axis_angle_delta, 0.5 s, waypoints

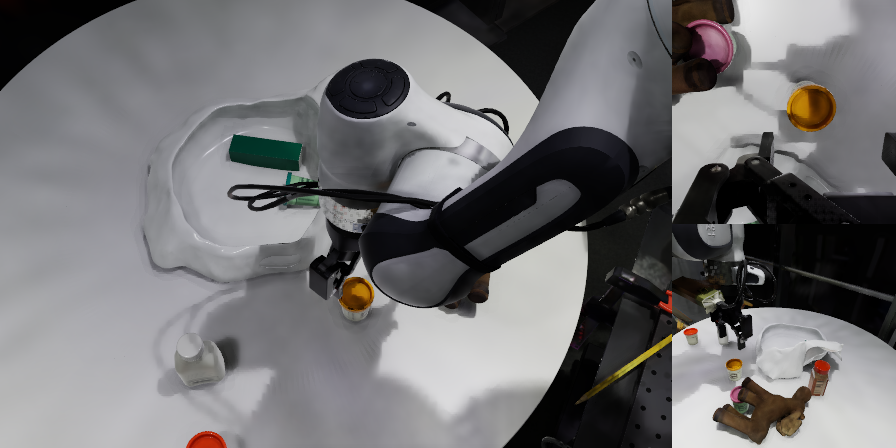R 521 91 135, 0 0 -100, 18 98 0, 77. Camera 349 443 929, 25 -43 -87, -87 -49 0

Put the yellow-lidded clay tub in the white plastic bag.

position: 0.6 -0.1 -8.7; rotation: -0.03 -0.03 1.00 0.3; gripper: 7.6
